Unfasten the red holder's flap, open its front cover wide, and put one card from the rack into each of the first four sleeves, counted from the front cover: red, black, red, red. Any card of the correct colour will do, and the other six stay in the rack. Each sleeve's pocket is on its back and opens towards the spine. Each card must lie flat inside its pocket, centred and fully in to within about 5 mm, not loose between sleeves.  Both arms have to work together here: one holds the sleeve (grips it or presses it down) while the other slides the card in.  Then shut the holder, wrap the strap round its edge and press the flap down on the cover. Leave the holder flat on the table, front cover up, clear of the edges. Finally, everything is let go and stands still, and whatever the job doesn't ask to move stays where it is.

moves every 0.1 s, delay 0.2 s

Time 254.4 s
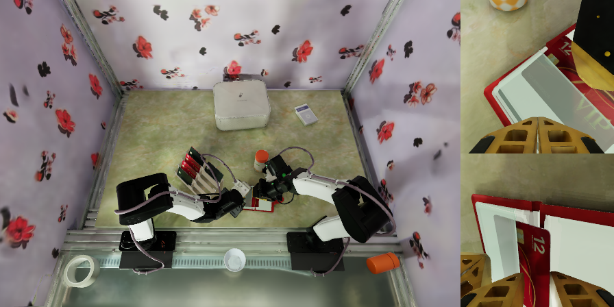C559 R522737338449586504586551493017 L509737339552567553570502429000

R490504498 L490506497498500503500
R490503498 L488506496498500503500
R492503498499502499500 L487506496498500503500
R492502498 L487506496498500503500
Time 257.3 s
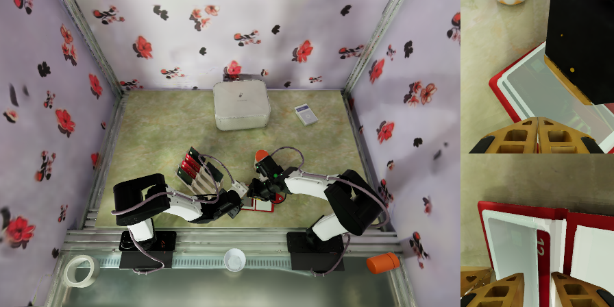C559 R518738338453588505588548491017 L507738338552567553570502429000

R501500498 L496505499
R501500497 L496505499
R501500497 L496505498
R501500497 L496505498
R504499497 L496505499
R508497496 L496505499
R508489494499500499500 L496497497500500500500
R509482492498500497500 L496490496500500498500
R510467491498499497500 L498487489499503500500
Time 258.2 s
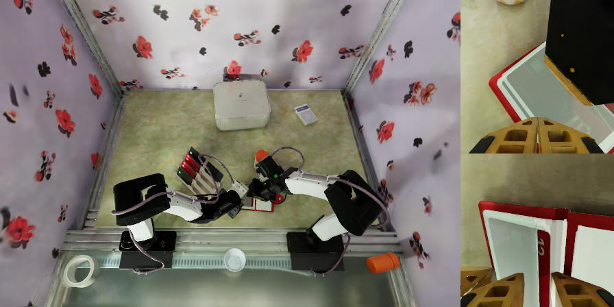C559 R518738338452588506587548491017 L507738338552567553570502429000

R512455494 L506481486498506500500
R509452498 L515474486499507497500
R506450502505496497505 L520470485499508496500
R505453504507491493505 L525466484499509495500
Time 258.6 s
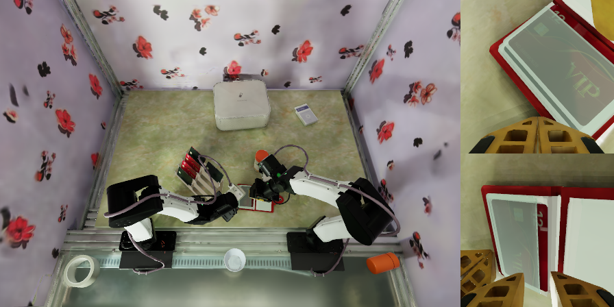C559 R520729336453588505588547491017 L501740333546575547567505426000

R504456506509490492500 L529464486500509494500
R498457510512488491500 L531461487501510493500
R493460511513487489500 L535457488501510491500
R492463512513488489500 L536455490502510489500
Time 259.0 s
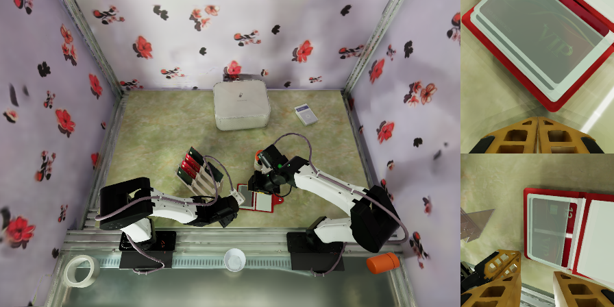C559 R518718338454589506589546499022 L499740326542582538561505421000

R487468516514488489500 L538455497504507486500
R485471516514488488500 L538457504506504484500
R484474516514489488500 L538459508507502483500
R479477517515489488506 L540458510507502482500
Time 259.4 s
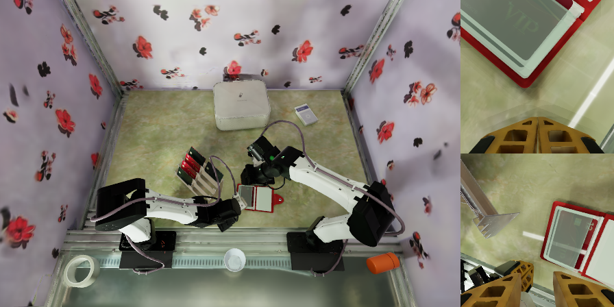C559 R510707342459591511591539518022 L498740321539587529554505416000

R476480517516489488506 L541457511507501481500
R477483516515490489500 L542456511508501480500
R474485516516489489500 L539460510507501481500
R473487517516489489500 L530470509506500485500
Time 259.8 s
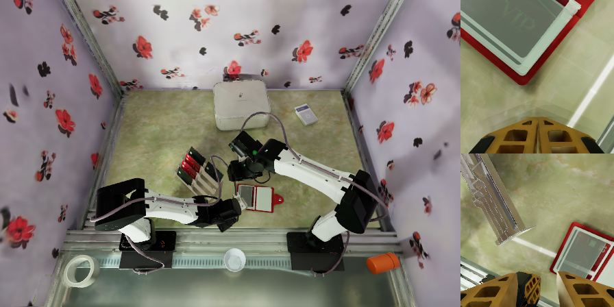C559 R499702345464592517590529533027 L501737321541586530553504415000

R473488517516490490500 L521481508505499489500
R472490517516489490500 L515488507504499492500
R471490518517489490500 L510491506503499494500
R472490518517490490500 L508494504502499495500
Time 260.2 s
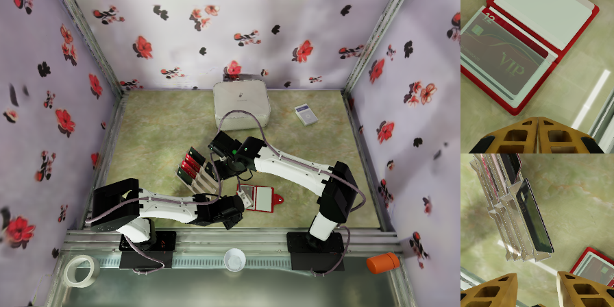C559 R489702348468592522587519545027 L506731322549581531552502415000

R471493519517489490500 L505496503501499497500
R471495520518489489500 L502498502
R473496521517490490500
R473500522517489490500
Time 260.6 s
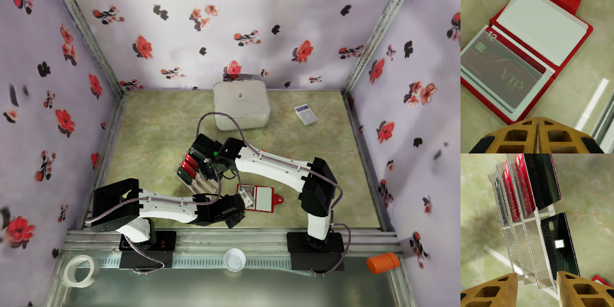C559 R477702351471591530582507557027 L508729323553578533552501415000

R473503524518488490500
R475503525517489490500
R472505526514493493500
R471504527511496497500
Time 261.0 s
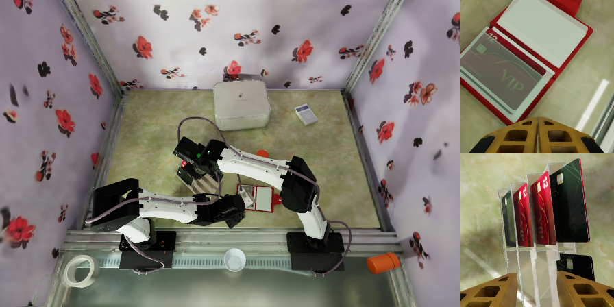C559 R466707355474590536574494567027 L509729323553578533552501415000

R473503526509498499500
R482499520507499499500
R491501516506500498500
R498502513505501497500
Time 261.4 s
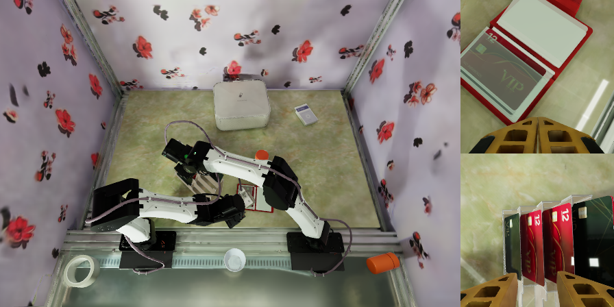C559 R457712359476588540570488571027 L509729323553578534552501415000

R501505512505501496500
R500504512505501496500
R500503511505501496500
R500500511505501497500
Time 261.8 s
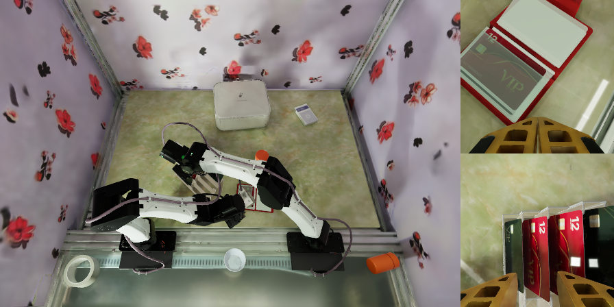C559 R456716360477589539569487571027 L509729323553578534552501415000

R501499511504501497500
R501498510504501497500
R501499510504501497500
R503501510504501496500
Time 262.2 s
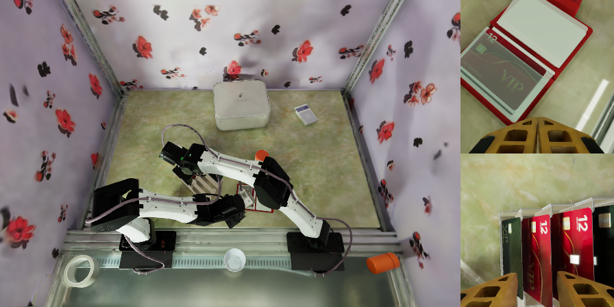C559 R456719361479590539569486571028 L509729323553578534552501415000

R503499509504500497500
R503496510504501497500
R503494510505500498500
R503494510505501498500
